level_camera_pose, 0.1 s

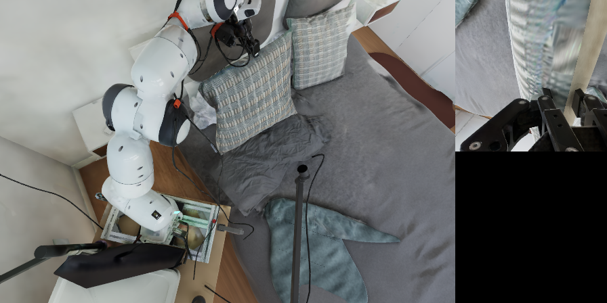R 108 710 670, 45 88 -18, -46 40 79, 25. Camera 1373, 0 94 34, 100 0 0
R527677418545588482454540579025

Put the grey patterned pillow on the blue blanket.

R539679409555578468459558570000
